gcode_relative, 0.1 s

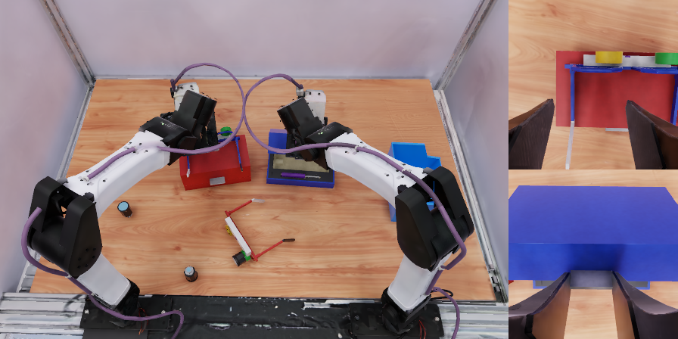R 387 -106 132, 71 -5 -71, -6 -100 1, 40. L 380 171 157, 70 14 -70, 19 -98 -1, 69. Camera -184 -10 942, 53 3 -85, 3 -100 -2

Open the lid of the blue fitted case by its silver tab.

T1 G91 G1 X-0.2 Y-1.2 Z1.4 A0.0 B1.1 C0.1 S37.0
T2 G91 G1 X0.0 Y0.0 Z0.0 A0.0 B0.0 C0.0 S68.1
